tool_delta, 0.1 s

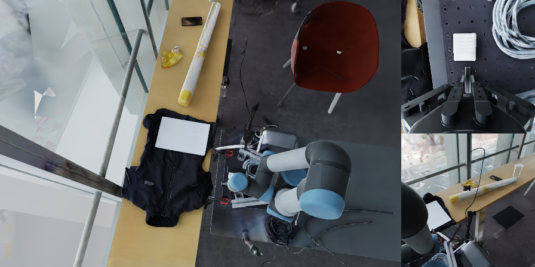R 168 1419 206, 1 100 7, 99 0 -16, 10. Camera 1513, 0 94 34, 100 0 0

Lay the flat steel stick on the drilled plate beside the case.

R500500493500500500530
